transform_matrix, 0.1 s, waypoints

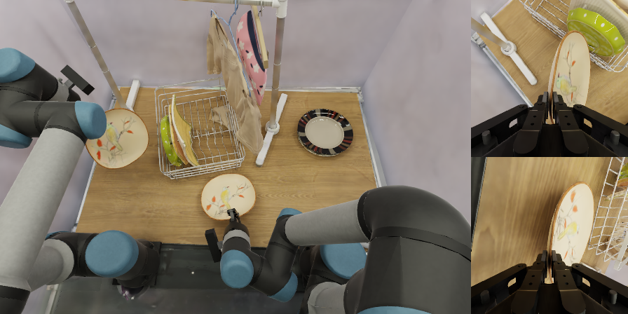R 135 -23 83, 65 1 -76, 73 28 62, 5. L 368 412 306, 22 -8 -97, -64 -76 -8, 6. Camera -118 -35 981, 47 2 -88, 1 -100 -1
right matrix: -0.219 0.730 0.647 0.135 0.961 0.276 0.014 -0.023 -0.169 0.625 -0.762 0.083; gripper: 0.005
left matrix: 0.731 -0.645 0.223 0.368 -0.645 -0.760 -0.082 0.412 0.222 -0.083 -0.971 0.306; gripper: 0.006

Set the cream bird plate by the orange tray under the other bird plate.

right matrix: -0.218 0.730 0.648 0.135 0.961 0.276 0.013 -0.024 -0.169 0.626 -0.762 0.094; gripper: 0.000
left matrix: 0.730 -0.644 0.229 0.368 -0.646 -0.760 -0.076 0.412 0.223 -0.092 -0.971 0.307; gripper: 0.000
